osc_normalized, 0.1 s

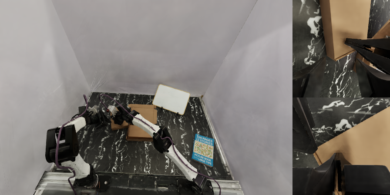R 393 247 52, 19 77 -62, 97 -24 -1, 3. L 366 298 79, 56 -48 -67, 17 -72 67, 54. Camera -104 6 887, 68 0 -73, 3 -100 3

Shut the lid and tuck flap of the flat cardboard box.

[-0.003, -0.014, -0.003, 0.000, 0.000, 0.000, 0.04, -0.049, -0.011, 0.070, 0.093, 0.017, -0.007, -0.35]
